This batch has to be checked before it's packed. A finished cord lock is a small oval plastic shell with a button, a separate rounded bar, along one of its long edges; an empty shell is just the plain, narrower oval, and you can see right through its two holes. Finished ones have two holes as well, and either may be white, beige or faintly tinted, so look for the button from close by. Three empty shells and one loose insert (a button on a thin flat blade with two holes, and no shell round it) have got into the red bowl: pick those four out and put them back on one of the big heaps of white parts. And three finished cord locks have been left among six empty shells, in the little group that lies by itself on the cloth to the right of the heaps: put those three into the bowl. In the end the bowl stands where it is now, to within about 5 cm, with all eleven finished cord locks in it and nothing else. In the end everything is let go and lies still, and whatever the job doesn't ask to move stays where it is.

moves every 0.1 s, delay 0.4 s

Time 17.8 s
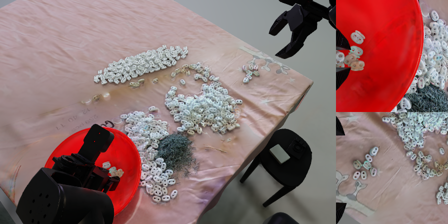C558 R582656400459591501503500600094e665617350 L459678303520593532585500447024e487608210

L500496499500500500505
L500491499
L500483500
L499476502
L499483503
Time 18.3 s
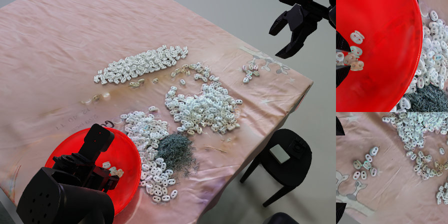C558 R582656400459591501503500600094e665617350 L459678303520593532585500447021e487608210

L499492503
L500498501
L500498501
L500498501
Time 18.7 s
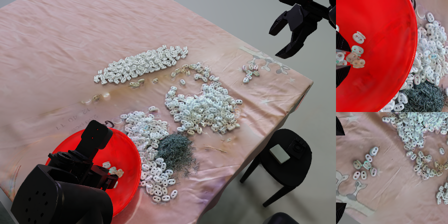C558 R582656400459591501503500600094e665617350 L459672303520593532585500447021e487606209

L500498501
L500498501
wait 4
L505489507499496500500
L510478514499493500500
L514472521500493500500
L513473520500492500500
L514475521500492500500
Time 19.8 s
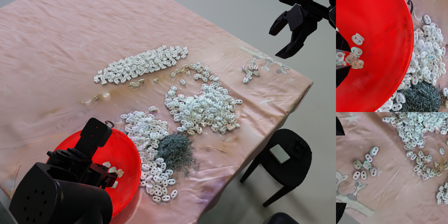C558 R582656400459591501503500600094e665617350 L459671303519593532586500449021e486606210

L515477523500492500500
L517482525499492500500
L518486527499492501500
L519493528499492501500
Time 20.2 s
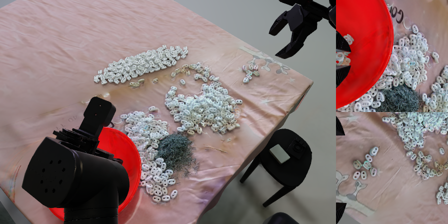C558 R582656400459591501503500600094e665617350 L464660311515593533592499461021e486603217

L519498528499492500500
L519502528499492500500
L518504527499491500500
L517512524499490500500
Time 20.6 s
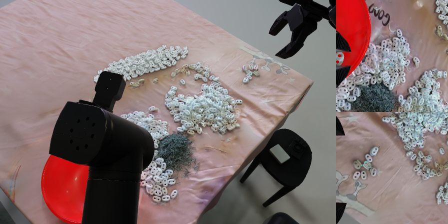C558 R582656400459591501503500600094e665617350 L471654320511594533596498472021e487602227

L515521521499489500500
L507521514499489501500
L506520512499489501500e506496514
L506520508499492500500
